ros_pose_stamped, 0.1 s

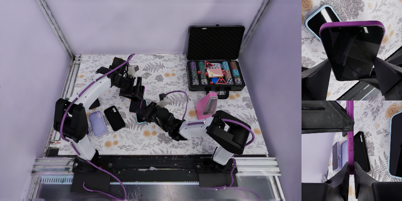R 249 78 132, 72 65 -24, 21 -53 -82, 8. L 321 94 150, 19 -55 -82, -33 -82 47, 72. Camera -171 6 965, 50 1 -87, 1 -100 -1
right_pose: {position: {x: 0.2490, y: 0.0783, z: 0.1320}, orientation: {x: -0.779, y: 0.108, z: -0.396, w: 0.474}}
right_gripper: {position: 0.0078}
left_pose: {position: {x: 0.3212, y: 0.0944, z: 0.1501}, orientation: {x: 0.944, y: -0.135, z: 0.138, w: 0.269}}
left_gripper: {position: 0.0716}

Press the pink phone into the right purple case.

right_pose: {position: {x: 0.2491, y: 0.0783, z: 0.1319}, orientation: {x: -0.779, y: 0.109, z: -0.396, w: 0.474}}
right_gripper: {position: 0.0000}
left_gripper: {position: 0.0301}
